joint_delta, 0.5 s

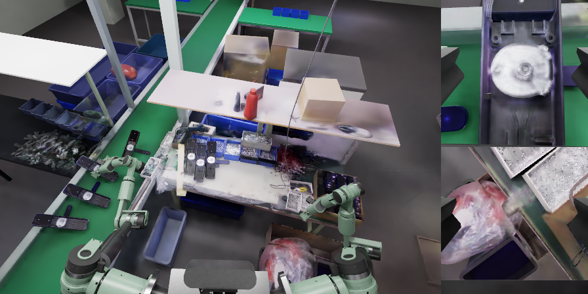R joints 124 -60 -72 -118 44 139 -17, 407 -457 124, 27 0 -96, 62 -77 17, 75. L joints 36 87 -110 -46 56 82 -73, 662 754 72, 23 79 -57, 96 -28 -1, 74. Camera -108 5 1244, 63 0 -77, 2 -100 2

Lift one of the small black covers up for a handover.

L457502514406497592601487
